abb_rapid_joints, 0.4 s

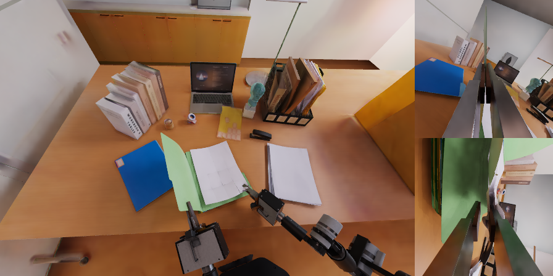R joints 120 -95 -126 -103 -6 62 -71, 599 -38 63, 86 37 -34, 31 13 94, 9. L joints -82 -101 152 -119 92 62 -83, 572 225 201, 99 11 11, 5 -88 47, 1. Torso joints 498. Base. Camera 482 208 745, 52 -19 -83, -28 -96 4
T_ROB_R: MoveAbsJ [119.6,-94.6,-125.5,-103.0,-5.6,61.9,-71.2], vmax, fine, tool0;
T_ROB_R: g_MoveTo 8.8;
T_ROB_L: MoveAbsJ [-82.1,-100.9,152.3,-119.4,92.4,62.0,-82.5], vmax, fine, tool0;
T_ROB_L: g_MoveTo 1.0;
Set_torso [497.6];
Set_base [0.0,0.0,0.0];

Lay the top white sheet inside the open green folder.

T_ROB_R: MoveAbsJ [119.8,-94.7,-125.4,-103.2,-5.5,62.4,-71.3], vmax, fine, tool0;
T_ROB_R: g_MoveTo 24.8;
T_ROB_L: g_MoveTo 0.0;
Set_base [0.0,0.1,0.0];
